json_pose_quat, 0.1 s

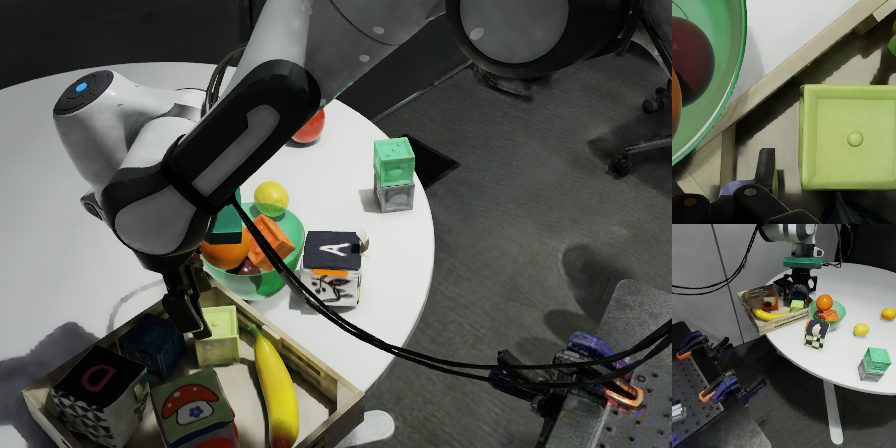R 637 45 78, -19 -15 -97, -61 79 -1, 76. Camera 149 545 830, 38 -64 -66, -86 -51 0
{"arm": {"position": [0.637, 0.045, 0.078], "rotation": [0.113, 0.319, -0.940, 0.044], "gripper": 0.076}}

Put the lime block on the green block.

{"arm": {"position": [0.637, 0.043, 0.063], "gripper": 0.077}}
